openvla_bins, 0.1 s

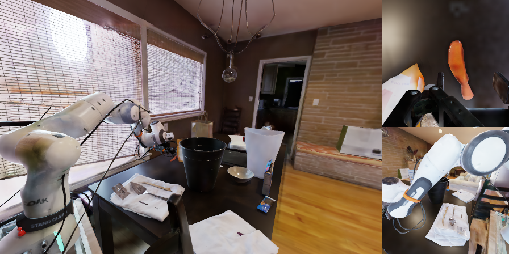R -170 236 1312, 27 78 56, -79 -15 59, 66. Camera 549, 3 -98 -20

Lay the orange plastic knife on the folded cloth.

129 132 129 128 128 129 190
